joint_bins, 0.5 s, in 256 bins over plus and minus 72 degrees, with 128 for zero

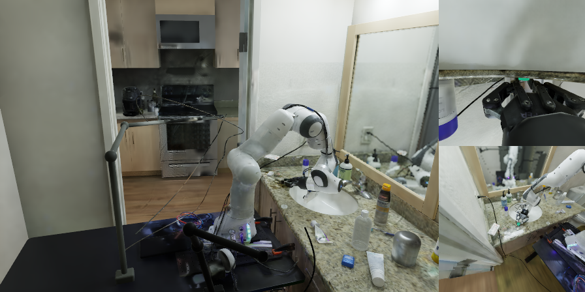R joints -4 41 17 -117 61 104 -155, 396 338 13, -48 85 -24, -87 -49 0, 30. Camera -408 -1120 744, 25 92 -30, 97 -26 0

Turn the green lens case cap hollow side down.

128 114 128 122 130 123 153 1
